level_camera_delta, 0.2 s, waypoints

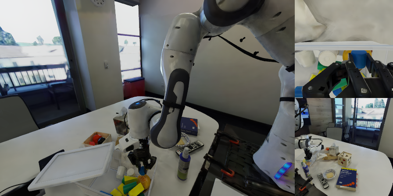R -32 529 397, 2 100 -2, 95 -3 -31, 28. Camera 603, -1 37 93, 100 2 0

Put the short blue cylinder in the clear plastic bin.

R491511499502500502473
